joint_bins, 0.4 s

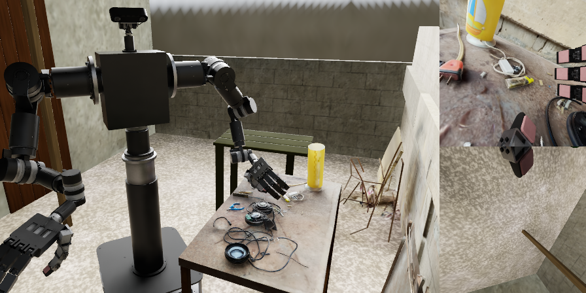R joints 122 -79 -126 -69 -63 63 65, 625 -490 145, 77 13 -62, 14 -99 -4, 117, tips -37 84 167, 68 210 227, 66 239 203, 65 257 170. L joints 101 50 128 57 144 -60 40, 315 651 45, 41 -39 -82, -87 -43 -23, 88, tips -26 -96 159, 5 -188 193, -4 -211 167, -4 -229 137. Torso joints 107. Base. Camera 1667 -323 906, -85 41 -34, 44 90 0

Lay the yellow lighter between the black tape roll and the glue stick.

128 128 128 128 128 128 128 255 128 128 128 128 128 128 128 128 128 128 128 128 102 95 156 105 142 131 107 182 128 128 128 128 128 128 128 128 128 128 128 128 128 128 128 128
